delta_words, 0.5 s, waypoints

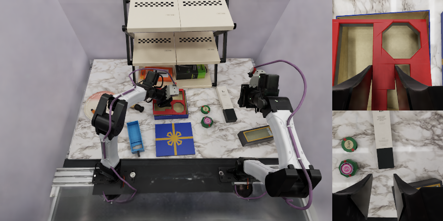R 362 716 472, -2 71 70, 100 0 3, 32. L 20 863 563, 78 62 13, 6 13 -99, 35. Camera 929, 0 86 51, 100 0 0

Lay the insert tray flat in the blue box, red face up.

R right 0 close 1 L right 12 down 5 near 4 tipaway 2 close 15
